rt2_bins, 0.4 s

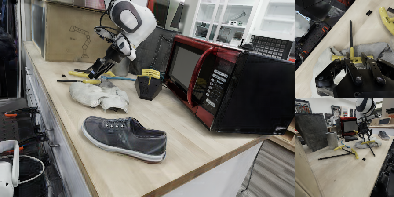R 433 59 65, -51 32 -80, 75 62 -23, 38. Camera 136 -659 303, 61 70 -37, 79 -59 18

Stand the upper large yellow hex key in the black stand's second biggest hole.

0 123 131 119 127 128 128 145
